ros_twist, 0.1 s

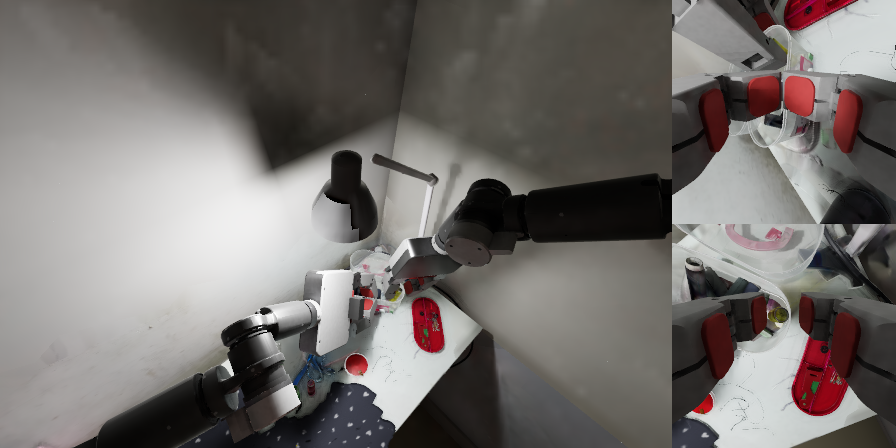R 525 -175 45, 22 14 -97, 16 -98 -11, 39. L 489 -102 74, 53 -52 -67, -74 11 -67, 0. Base. Camera 77 -1 757, 69 -2 -72, -1 -100 1

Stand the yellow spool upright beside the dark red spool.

right_twist: {linear: {x: 0.001, y: 0.004, z: -0.009}, angular: {x: 0.00, y: 0.00, z: 0.00}}
right_gripper: {position: 0.039}
left_twist: {linear: {x: 0.000, y: 0.000, z: 0.000}, angular: {x: 0.00, y: 0.00, z: 0.00}}
left_gripper: {position: 0.000}
cmd_vel: {linear: {x: 0.000, y: 0.000}, angular: {z: 0.00}}
